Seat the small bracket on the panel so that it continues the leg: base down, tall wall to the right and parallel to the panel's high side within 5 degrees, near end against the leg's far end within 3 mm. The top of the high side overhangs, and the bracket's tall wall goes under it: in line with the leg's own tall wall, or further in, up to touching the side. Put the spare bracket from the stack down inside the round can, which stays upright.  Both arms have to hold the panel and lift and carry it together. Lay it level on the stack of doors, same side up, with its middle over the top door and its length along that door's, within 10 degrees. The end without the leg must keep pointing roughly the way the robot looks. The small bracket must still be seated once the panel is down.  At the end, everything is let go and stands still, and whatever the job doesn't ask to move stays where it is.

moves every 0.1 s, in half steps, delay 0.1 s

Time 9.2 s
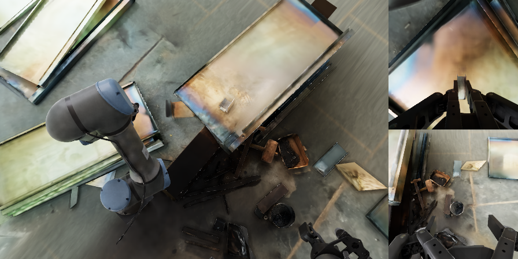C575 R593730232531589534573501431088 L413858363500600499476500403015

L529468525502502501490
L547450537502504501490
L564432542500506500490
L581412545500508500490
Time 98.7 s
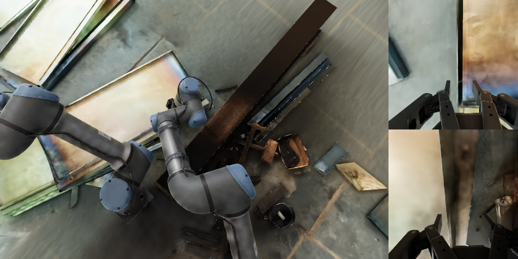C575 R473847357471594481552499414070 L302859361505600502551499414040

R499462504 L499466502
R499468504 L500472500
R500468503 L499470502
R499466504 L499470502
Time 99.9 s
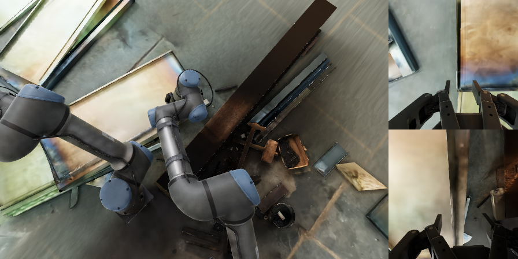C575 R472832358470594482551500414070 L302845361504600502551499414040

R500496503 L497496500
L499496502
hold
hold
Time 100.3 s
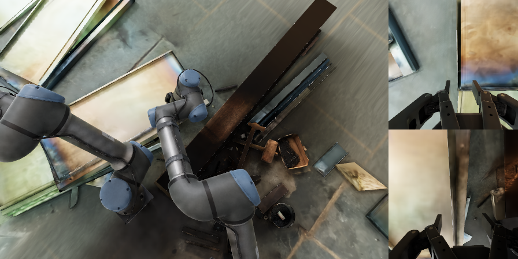C575 R472832358470594482551500414070 L302845361504600502551499414040

hold
hold
hold
hold
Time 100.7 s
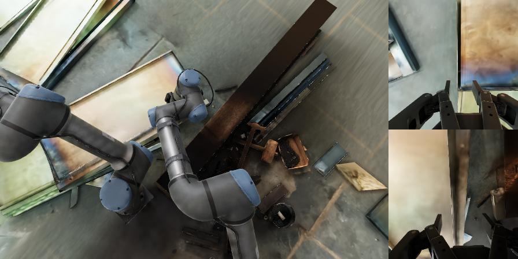C575 R473832358470594482551500414070 L302845361504600502551499414040

hold
hold
hold
hold
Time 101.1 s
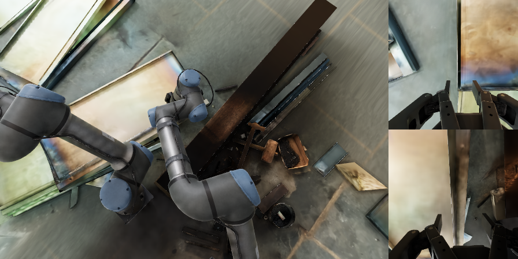C575 R473832358470594482551500414070 L302845361504600502551499414040

hold
hold
hold
hold
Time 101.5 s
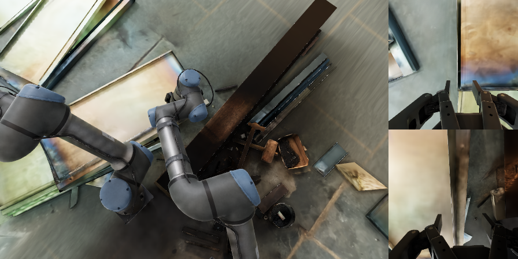C575 R473832358470594482551500414070 L302845361504600502551499414040

done
